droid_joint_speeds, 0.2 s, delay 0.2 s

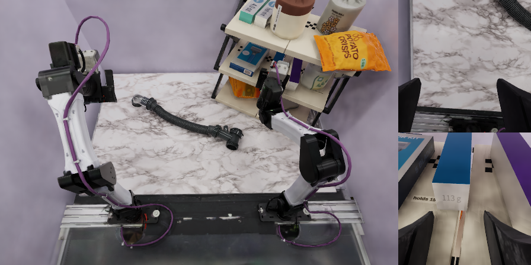R joints 14 96 61 34 37 -1, 503 -280 249, 92 -39 -2, -39 -92 2, 60. L joints 14 92 124 -84 7 7, 321 370 349, 61 4 -79, 7 -100 0, 85. Camera -156 39 940, 50 0 -87, -1 -100 0

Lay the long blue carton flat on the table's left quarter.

[-0.06, 0.08, 0.09, 0.00, -0.07, 0.00, 0.30, 0.00, 0.00, 0.00, 0.00, 0.00, 0.00, 0.00]
